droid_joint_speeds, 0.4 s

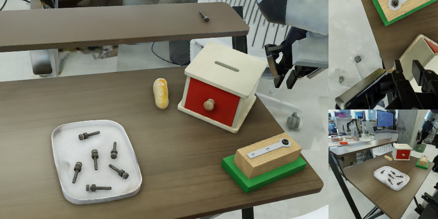R joints -34 26 13 -114 -4 153 -15, 622 -238 157, 22 -2 -98, 10 100 0, 24. Camera -97 213 690, 74 -22 -63, -17 -98 15

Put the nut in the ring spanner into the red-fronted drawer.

[0.02, 0.05, -0.11, -0.02, -0.07, -0.20, 0.07, 0.74]
